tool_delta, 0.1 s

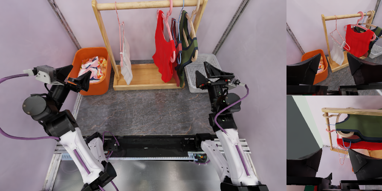R 265 443 389, -5 -28 96, -2 96 28, 85. L -277 377 339, 34 -24 91, 94 6 -34, 85. Camera 855, -3 87 49, 100 3 0

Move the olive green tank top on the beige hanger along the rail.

R500519493493500500501 L500500500500500500500
